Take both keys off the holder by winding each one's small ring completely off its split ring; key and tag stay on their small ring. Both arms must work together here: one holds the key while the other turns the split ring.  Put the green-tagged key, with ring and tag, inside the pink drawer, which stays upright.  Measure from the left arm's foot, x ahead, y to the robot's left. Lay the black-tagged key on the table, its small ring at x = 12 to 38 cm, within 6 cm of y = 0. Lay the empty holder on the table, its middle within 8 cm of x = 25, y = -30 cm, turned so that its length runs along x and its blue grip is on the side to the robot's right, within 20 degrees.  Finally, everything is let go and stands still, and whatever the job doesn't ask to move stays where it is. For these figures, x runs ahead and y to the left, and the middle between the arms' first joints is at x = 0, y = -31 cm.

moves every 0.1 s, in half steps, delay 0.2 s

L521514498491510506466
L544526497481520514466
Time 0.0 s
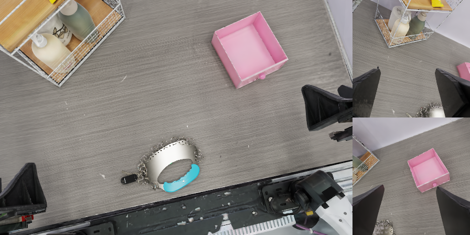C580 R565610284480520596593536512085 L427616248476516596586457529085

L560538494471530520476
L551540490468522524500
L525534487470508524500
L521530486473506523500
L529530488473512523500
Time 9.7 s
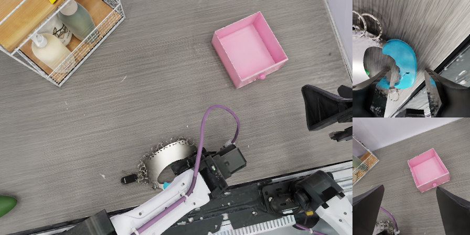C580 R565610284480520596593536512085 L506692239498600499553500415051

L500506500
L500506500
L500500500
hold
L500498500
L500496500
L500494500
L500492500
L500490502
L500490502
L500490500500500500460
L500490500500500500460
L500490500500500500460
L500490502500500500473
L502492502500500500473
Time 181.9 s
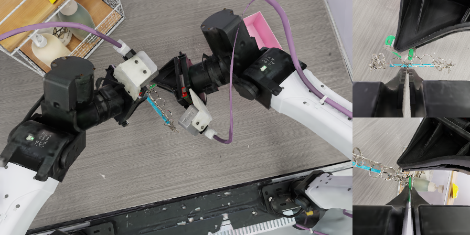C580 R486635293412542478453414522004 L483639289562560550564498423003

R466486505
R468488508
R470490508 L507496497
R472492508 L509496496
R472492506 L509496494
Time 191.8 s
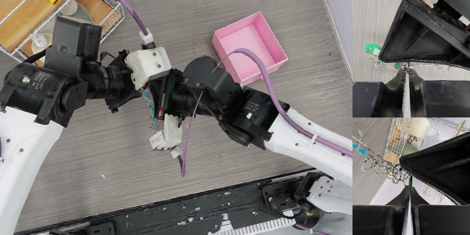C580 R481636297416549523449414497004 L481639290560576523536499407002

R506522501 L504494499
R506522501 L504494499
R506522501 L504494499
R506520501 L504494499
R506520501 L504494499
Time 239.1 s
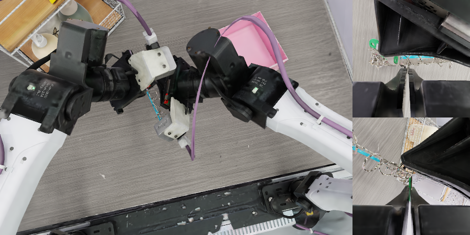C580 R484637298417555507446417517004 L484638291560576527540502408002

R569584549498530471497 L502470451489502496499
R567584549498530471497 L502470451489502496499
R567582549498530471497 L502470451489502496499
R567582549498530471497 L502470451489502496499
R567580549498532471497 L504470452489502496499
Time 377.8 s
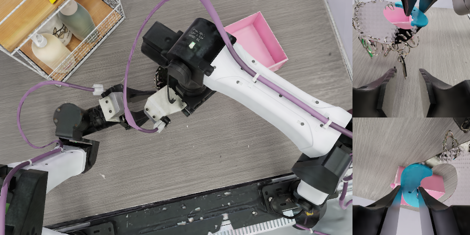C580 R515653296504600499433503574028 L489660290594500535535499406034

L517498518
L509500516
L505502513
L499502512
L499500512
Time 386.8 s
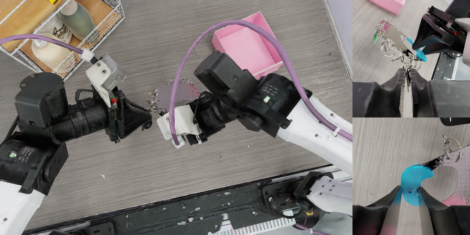C580 R505653272435573481460488591028 L485634277582543538556452432007

R453488463477522540490 L486478460441486508494
R456488466476522538490 L489478465441488506494
R458490467474524537490 L493478466443488506494
R458490467474522535490 L495476466447488507494
R458490467475522533490 L497476467450488506494
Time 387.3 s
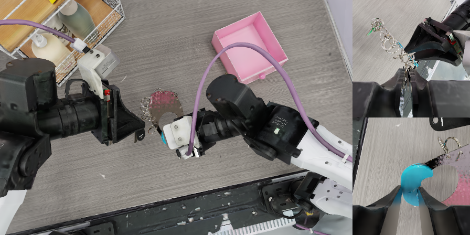C580 R496650264415550481471486595028 L483627272576557530564440451007

R460488469475520532490 L500474469452488504494
R461490471475520532490 L502474472452488504494
R465490474475520530490 L506476473454488503494
R468492475476518528490 L508476473459490502494
R475498482480514518490 L507482477467492499494
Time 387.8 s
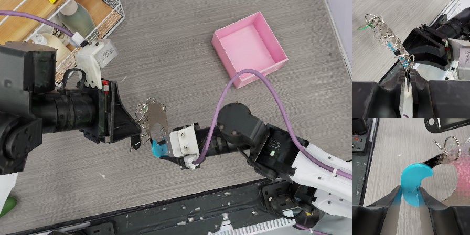C580 R489647257405527485482490598028 L482623269570568520571436471007

R476500487483512515490 L508484479470494498494
R480504490483512513490 L510488484472494496494
R480508490485510511490 L512488482470494496494
R486510491486510509490 L514490484474496497494
R485508493488508508490 L514488484475496495494
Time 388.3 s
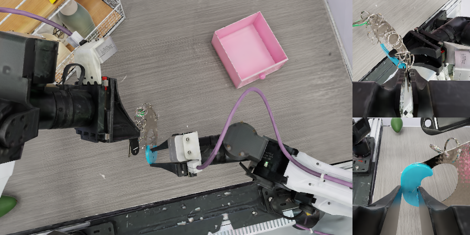C580 R485644254402514489488495599028 L481620267567573515574435481007

R486508491488508510490 L516488483475498495494
R484508488488508510490 L514488481475496495494
R486512491489508506490 L514490482477498495494
R491514494489506502490 L515492485479498494494
R494514499492504500490 L515492487483500492494
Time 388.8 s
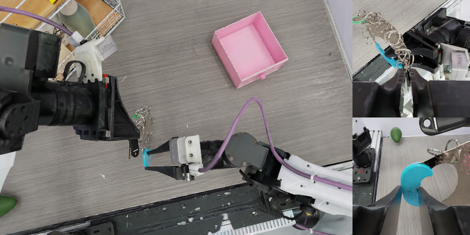C580 R482642252400504492492498600028 L481619266565575510576436489007

R496518499492502498490 L515494487484500490494
R496520499495502497490 L515496487486500491494
R496518499495502497490 L515496489488500491494
R498516500495502497490 L514494491489502492494
R498514498495502497490 L512492490494502491494
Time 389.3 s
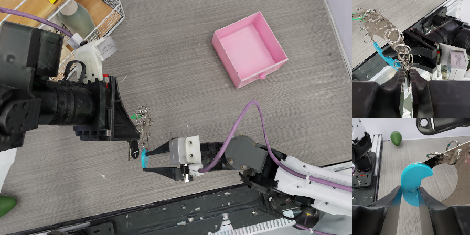C580 R481642251400502493493500600028 L482619265564576508577436493007

R500510500 L512490490496502491494
R500510502 L510488492498502491494
R502510502 L508490491499502494494
R502512502 L505492495
R502512500499500494490 L503494495
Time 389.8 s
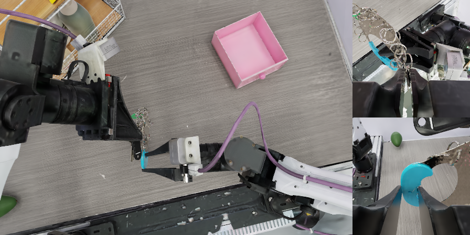C580 R481642251400501494494501600028 L483619265566575505575435496007

R502514498497500493490 L500496500
R502516498497500493490 L498498502
R502516498497500493490 L498498502
R502516498497500493490 L498498502
R502514498497500493490 L498498502
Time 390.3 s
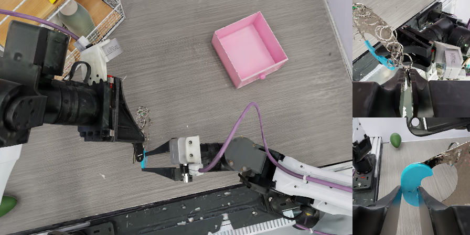C580 R481642251400501494494501600028 L484618264567574504574433496007

R502512498 L498498502
R502512500 L498498502
R500512500 L498498502
R502512500 L498498502
R502512498
R500512498
R502512500
R502510500499500496516
R502508498499500496516
R504506499499500496515
R504476499505498507500 L495508505
R515456495508494512500 L493516513499498506494
R530454494508494510500 L495516513499498506494
R546448495509494508500 L495516513499500506494
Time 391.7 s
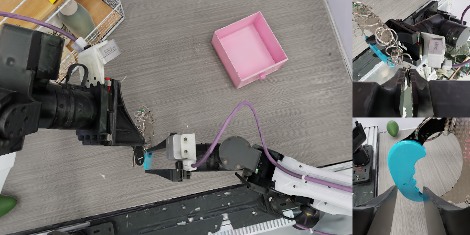C580 R482648252401510497498506600043 L484616262569572505572431494007

R552444495511492508500 L496516511499500506494
R546428504512490502500 L496516511499500506494
R539414510513488499500 L496514509497500505494
R528386524515488495500 L497512505499500506494
R517358534519486496500 L495508503
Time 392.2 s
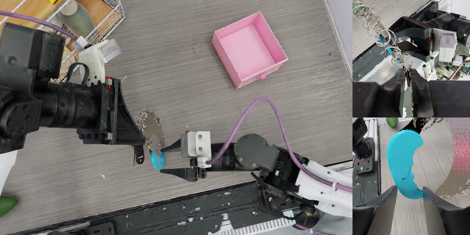C580 R492648253402518498500510600043 L484616263569572505572431494007

R509348537521484498500 L496502499
R507356534521482496500
R499380526520482494500
R487400524520482494500 L498496498
R474414519519484496500 L498496498
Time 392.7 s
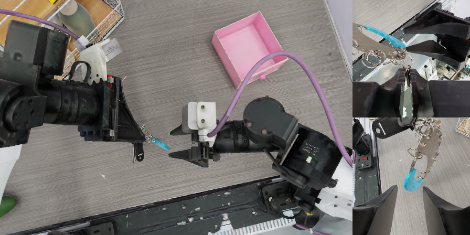C580 R496632261405532499502511599043 L484618264567574504574433495007

R463414519521484498500 L500496498
R468416516523486509500 L501498496
R473420511525486518500 L501498496
R481428502524488521500
R479424502525488526500
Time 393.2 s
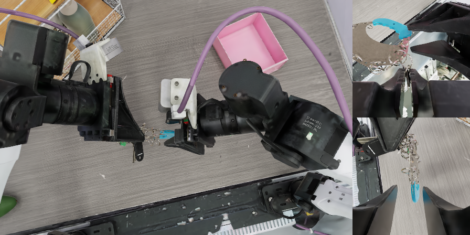C580 R494627266411546495502514599043 L484618264567574505574433494007

R474418505526488530500
R472414506528488532500
R472418506526488530500
R474426505522490529500
R479440504517492524500
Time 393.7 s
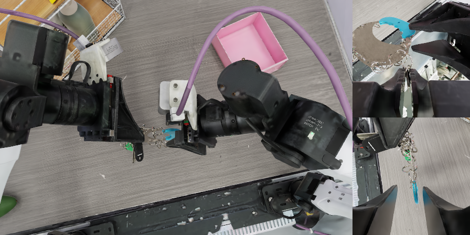C580 R495628265413549495501513599043 L484618264567574504574433495007

R485458503510496519500
R489474504506498511500
R493486505503500507500
R495494505
R497500504
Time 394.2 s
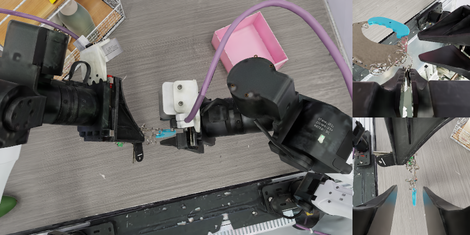C580 R492619265408539494495504600043 L484618264567574504574433495007

hold
R502506502
R502506502
R502506502
R502506502
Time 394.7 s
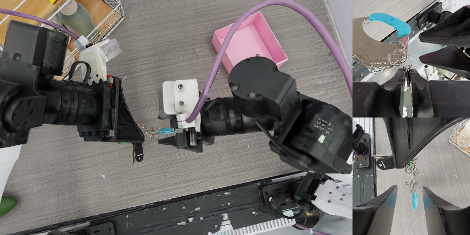C580 R491618266407537494495502600043 L484618264567574504574433495007

R502506502
R502506502
R502506500
R502506500
R502506500
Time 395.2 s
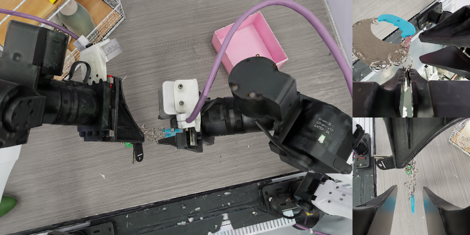C580 R491618266407537494495502600043 L484618264567574504574433495007

R502506500
R502506500
R502504500
R502504500
R502504502
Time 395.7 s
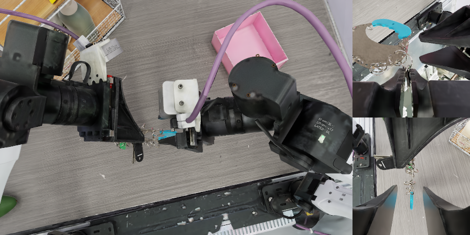C580 R491618266407537494495502600043 L484618264567574504574433495007

R500504502
R500504502
hold
hold
hold
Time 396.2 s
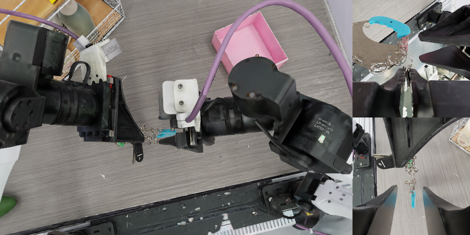C580 R491618266408538494495503600043 L484618264567574504574433495007

hold
hold
hold
hold
hold
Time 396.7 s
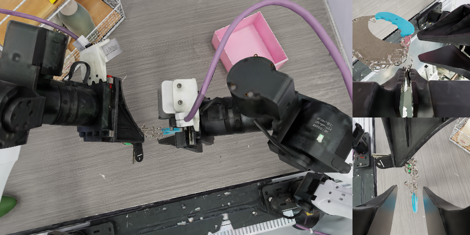C580 R491619266408538494495503600043 L484618264567574504574433495007

hold
hold
hold
hold
hold
